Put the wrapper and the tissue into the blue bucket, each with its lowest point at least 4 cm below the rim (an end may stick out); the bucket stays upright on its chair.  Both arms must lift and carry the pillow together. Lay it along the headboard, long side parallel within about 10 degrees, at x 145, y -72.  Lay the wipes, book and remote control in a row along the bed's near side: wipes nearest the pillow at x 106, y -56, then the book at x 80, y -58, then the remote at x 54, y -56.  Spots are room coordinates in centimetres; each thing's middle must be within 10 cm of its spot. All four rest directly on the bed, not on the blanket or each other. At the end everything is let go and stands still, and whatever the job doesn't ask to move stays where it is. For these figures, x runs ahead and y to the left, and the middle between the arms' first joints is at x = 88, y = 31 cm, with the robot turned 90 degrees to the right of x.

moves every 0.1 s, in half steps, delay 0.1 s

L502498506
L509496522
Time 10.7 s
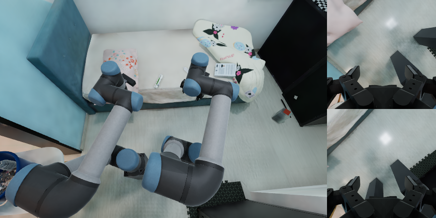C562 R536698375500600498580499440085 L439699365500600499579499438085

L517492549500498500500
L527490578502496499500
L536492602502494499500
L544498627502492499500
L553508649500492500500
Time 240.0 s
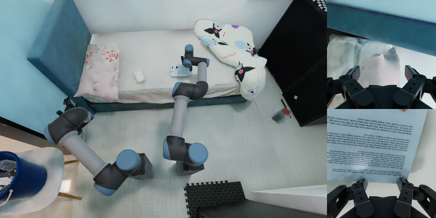C562 R563805529518598510486492599056 L293786423486526596471407521085

R492510497
R490510497
R492510497497498499500
R490510497
R491512495
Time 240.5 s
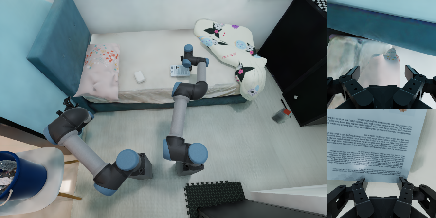C562 R562804530518598510485492599056 L293786423486526596471407521085

R491514495
R493514494497500499500
R492510497
R492512497
R494512496
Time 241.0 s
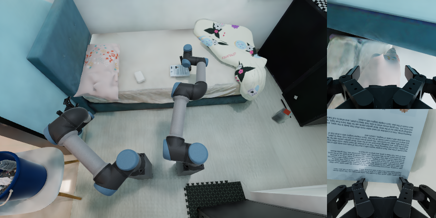C562 R561804529519598510485493599056 L293786423486526596471407521085

R497514497
R499514496
R499512496
R498512494
R499508496
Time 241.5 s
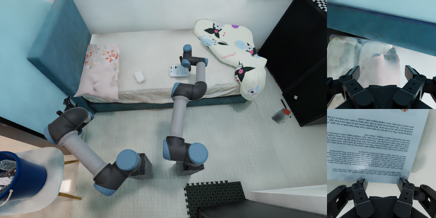C562 R560805529519598510485493599056 L293786423486526596471407521085

R499506498
R499506498
R499506498
R499506498
R488504503503500501468
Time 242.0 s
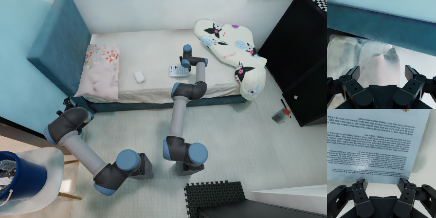C562 R560805529519598510485493599056 L293786423486526596471407521085

R477504507505500502468
R467502509507500506469
R465500510507500508483
R466496511507500508500
R467492513509500507500
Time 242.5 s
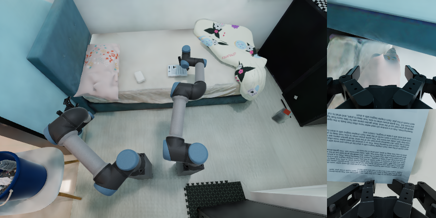C562 R555806531516598513486489598024 L293786423486526596471407521085

R467490513509500507500
R470492510507500506500
R469492508503498501500
R468492506501496497500
R465496503500494494500
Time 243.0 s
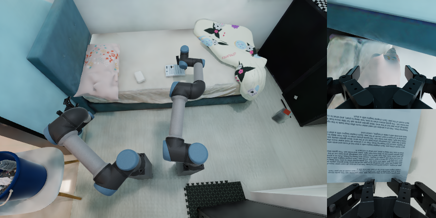C562 R548805533513598518486484598024 L293786423486526596471407521085

R466500501498492494500
R466500501497492493500
R466502501498492494500
R463504500497492493500
R476504499499494496500
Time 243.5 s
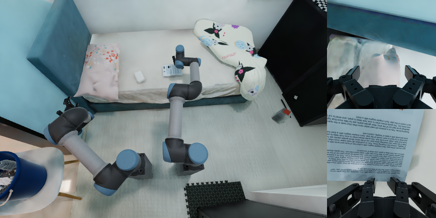C562 R541805533517597518480486597024 L293786423486526596471407521085

R475506497498494501508
R473506496498494505508
R464504497498492505508
R464502497498492505500
R500500500500500500500
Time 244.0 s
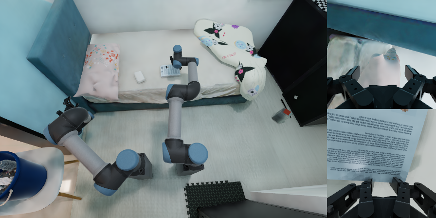C562 R536805533515597517476487596032 L293786423486526596471407521085

R500500500
R513496501
R502500499
hold
R501494504
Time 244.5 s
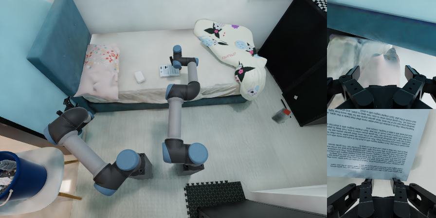C562 R535806532515597517476487596032 L293786423486526596471407521085

R501492504
R501496504
R502500499
R503496501
hold
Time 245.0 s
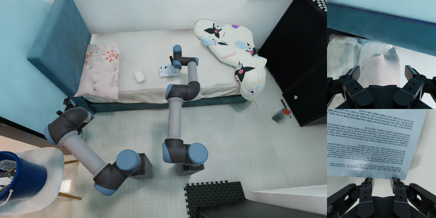C562 R535805533515597517476487596032 L293786423486526596471407521085

hold
hold
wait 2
R504500500500500500467
R507500501500500500467
R504500511508506503468
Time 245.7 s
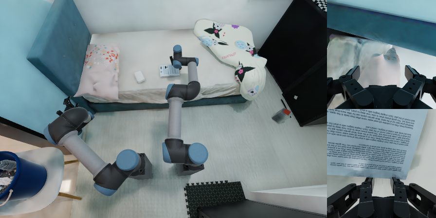C562 R536804533515597517476487596018 L293786423486526596471407521085

R500504522514512509482
R497508529520518512500
R497504531520518512500
R486506519514508507500
R474508506506498504500
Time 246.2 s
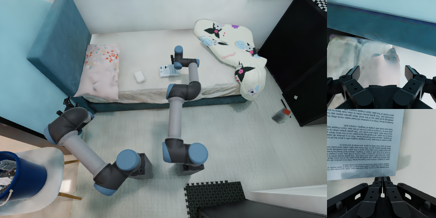C562 R535804538511596527486474596001 L293786423486526596471407521085

R466508496500492500499
R464502497500492500499
R462504498498492501499
R461502498500490500499
R470502499500494500499
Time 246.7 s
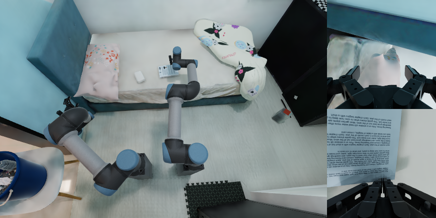C562 R529805539509595529481473594001 L293786423486526596471407521085

R468506495500492500499
R467500498500492500499
R457504495500490500499
R457502495500490500499
R457500495500490500499
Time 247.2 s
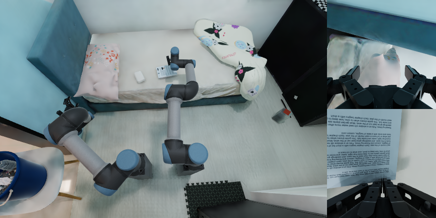C562 R523805538507595530476473593001 L293786423486526596471407521085

R464498497500492500499
R487486501
R509474505
R526434496
R533404485
